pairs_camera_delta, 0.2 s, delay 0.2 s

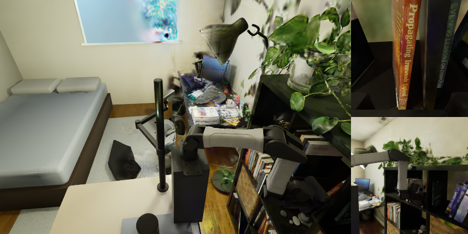R 587 378 822, 94 14 31, 16 63 -76, 38. Camera 838, 0 -83 -56

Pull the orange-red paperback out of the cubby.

position x=+39 y=-13 z=+9 rotation rx=+0.4 ry=+1.2 rz=-5.1 grip=-1
